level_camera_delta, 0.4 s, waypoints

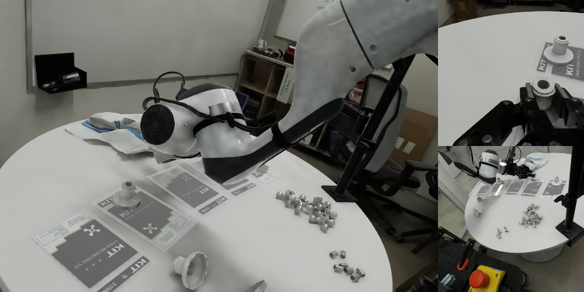R 67 343 745, 36 43 83, 91 3 -41, 26. Camera 403, 11 41 91, 97 -25 0

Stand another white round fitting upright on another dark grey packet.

R512522494498502499474
